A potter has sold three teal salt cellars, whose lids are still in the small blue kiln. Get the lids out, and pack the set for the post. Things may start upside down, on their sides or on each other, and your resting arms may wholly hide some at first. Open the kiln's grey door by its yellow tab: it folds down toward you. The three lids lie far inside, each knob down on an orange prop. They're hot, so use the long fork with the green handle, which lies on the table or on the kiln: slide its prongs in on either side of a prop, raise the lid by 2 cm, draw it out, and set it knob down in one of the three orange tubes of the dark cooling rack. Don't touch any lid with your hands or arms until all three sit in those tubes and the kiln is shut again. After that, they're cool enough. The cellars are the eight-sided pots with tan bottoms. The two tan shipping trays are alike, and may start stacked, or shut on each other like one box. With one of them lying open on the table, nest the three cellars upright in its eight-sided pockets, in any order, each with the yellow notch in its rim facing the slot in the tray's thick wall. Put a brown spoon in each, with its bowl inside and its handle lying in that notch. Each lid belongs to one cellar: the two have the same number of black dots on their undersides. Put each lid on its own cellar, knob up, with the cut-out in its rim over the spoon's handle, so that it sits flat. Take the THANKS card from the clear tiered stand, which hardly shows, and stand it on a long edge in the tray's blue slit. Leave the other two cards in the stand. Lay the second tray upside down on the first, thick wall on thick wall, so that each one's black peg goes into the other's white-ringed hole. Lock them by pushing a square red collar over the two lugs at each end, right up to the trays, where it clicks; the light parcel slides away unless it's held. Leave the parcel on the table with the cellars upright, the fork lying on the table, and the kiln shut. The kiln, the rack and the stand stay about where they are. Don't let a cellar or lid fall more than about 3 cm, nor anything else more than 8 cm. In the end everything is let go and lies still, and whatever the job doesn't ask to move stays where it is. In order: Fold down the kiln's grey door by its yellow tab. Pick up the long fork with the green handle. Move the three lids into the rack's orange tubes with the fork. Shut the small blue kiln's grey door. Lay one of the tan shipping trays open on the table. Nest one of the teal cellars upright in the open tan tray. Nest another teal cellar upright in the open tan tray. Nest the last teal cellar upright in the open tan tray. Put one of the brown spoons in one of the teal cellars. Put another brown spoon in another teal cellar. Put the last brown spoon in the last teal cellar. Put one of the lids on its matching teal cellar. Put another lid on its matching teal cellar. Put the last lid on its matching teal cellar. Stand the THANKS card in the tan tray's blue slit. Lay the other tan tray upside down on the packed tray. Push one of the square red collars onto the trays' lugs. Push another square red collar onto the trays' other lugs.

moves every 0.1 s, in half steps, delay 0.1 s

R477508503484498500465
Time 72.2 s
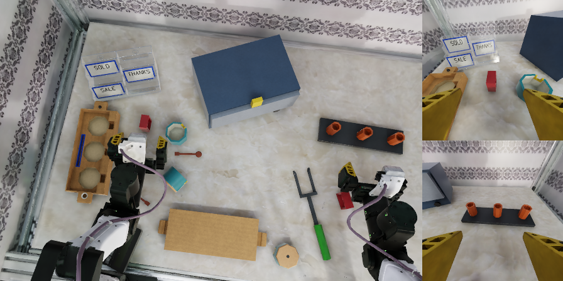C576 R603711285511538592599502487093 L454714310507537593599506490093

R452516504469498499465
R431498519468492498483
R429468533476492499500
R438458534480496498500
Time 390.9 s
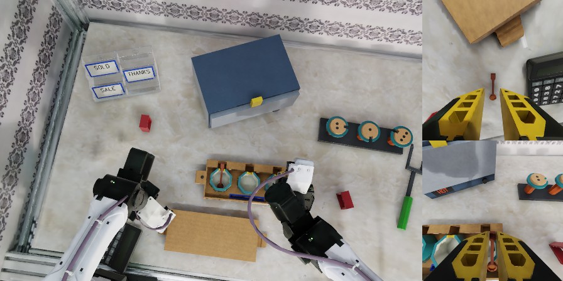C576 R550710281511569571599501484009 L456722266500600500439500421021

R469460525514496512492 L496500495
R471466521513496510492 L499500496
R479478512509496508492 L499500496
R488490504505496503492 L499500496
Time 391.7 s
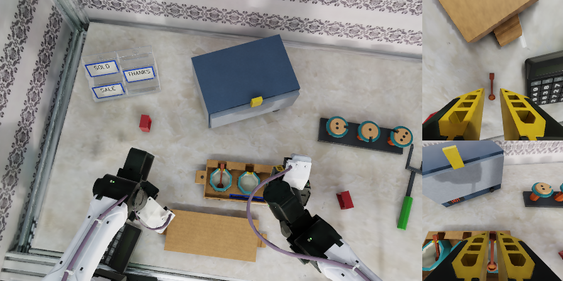C576 R546705285506565576599507486009 L455722266499600498439498421021

hold
R503502498
R503502498
R503502498
R503502498
R503502498
R504510499497502500492
R506518501496502498492
R505524503495502497492
R507532505492502496492
R507538505489502493492
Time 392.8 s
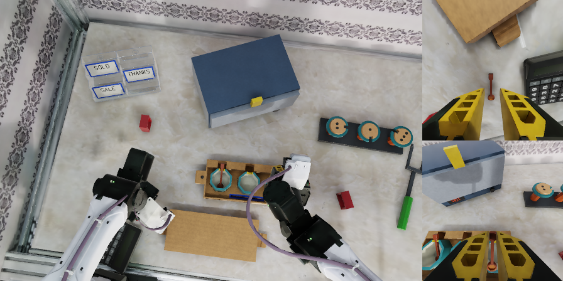C576 R546706285506565576599507487009 L455722266499600498439498421021

R507540505489504493492
R505536506491504495492
R506532508492504493492
R505530509493504495492
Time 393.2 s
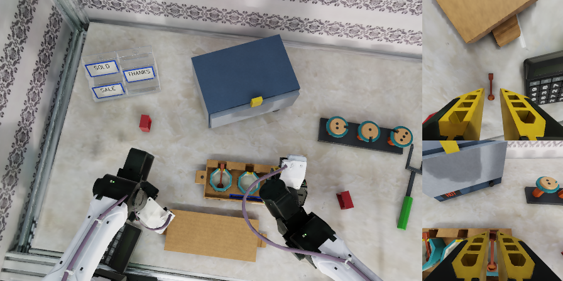C576 R546711284508568573599503487009 L455722266499600498439498421021

R505528509493504495492
R505526509493504495492
R504522512495504497492
R504516512496504498492
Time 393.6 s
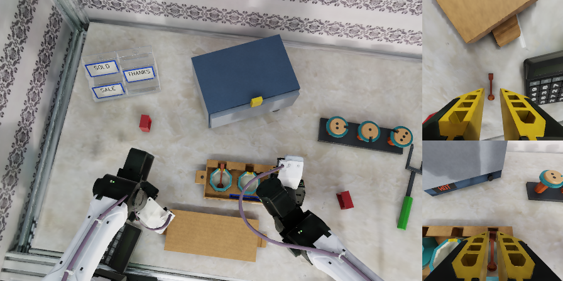C576 R546716284509570570599500487009 L455722266499600498439498421021

R504514512
R503514510496504498492
R501518512495504497492
R503520510495504497492
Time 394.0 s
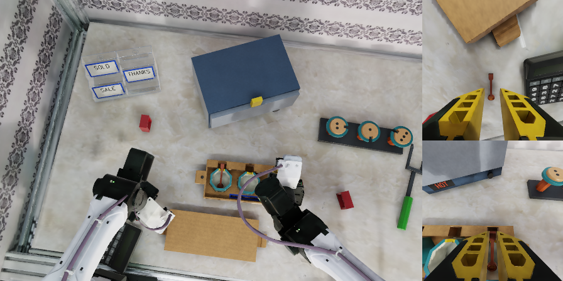C576 R546717284510571570599499487009 L455722266499600498439498421021

R503516510495504497492
R505510509
R505506509
R505504509
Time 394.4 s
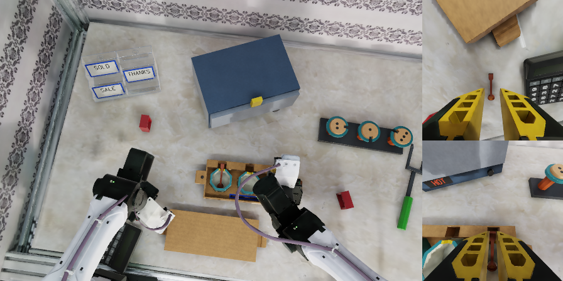C576 R545719285510572569599498487009 L455722266499600498439498421021

R506506508
R507506505
R508506501
R507504499
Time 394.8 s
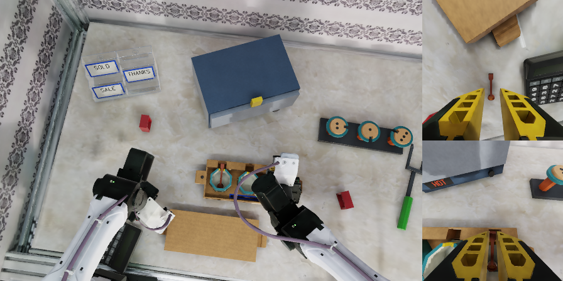C576 R545719286511572568599498487009 L455722266499600498439498421021

R504502499
R504502499
R504502499
hold
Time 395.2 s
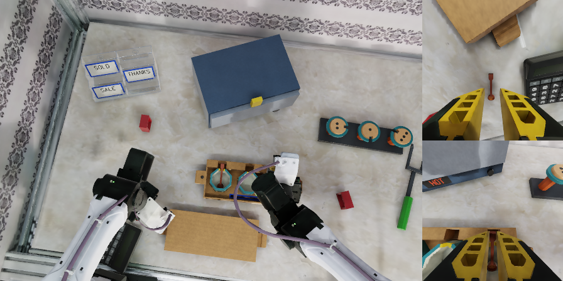C576 R546719286512573568599497486009 L455722266499600498439498421021

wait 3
R502500499500500500514
R502500499500500500514
R502500499500500500511
hold
hold
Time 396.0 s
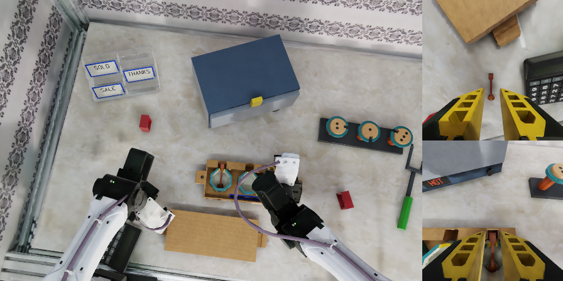C576 R546719286512573568599497486021 L455722266499600498439498421021

hold
R502490499504500502500 L507514509504500499500
R500480500505500503500 L514526517508500497500
R500466500509500505500 L514538514509500495500
R500454500512500509500 L511546507508500497500
R500446500515500509500 L508550497
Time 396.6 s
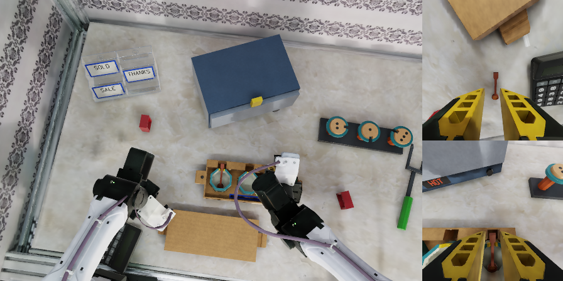C576 R546718286511572568599498486021 L456724268501600502439502421021

R502446499515500509500 L508542497
R503456498511500507500 L506536498
R502464496509500505500 L503536495
R503468495509500505500 L503536490496500501500
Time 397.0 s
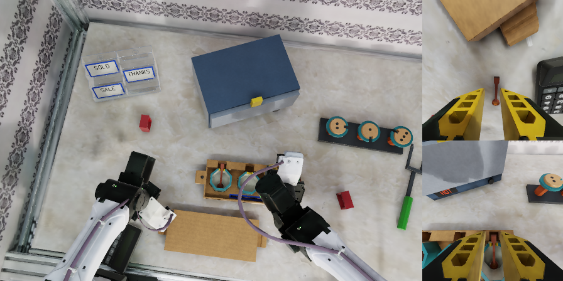C576 R545713286509569572599502486021 L456727268502600505439505421021

R503472495508500504500 L502538486491500505500
R503476495507500505500 L500540484487500506500
R503480495505500503500 L500538484487500506500
R503482495 L501530489490500503500
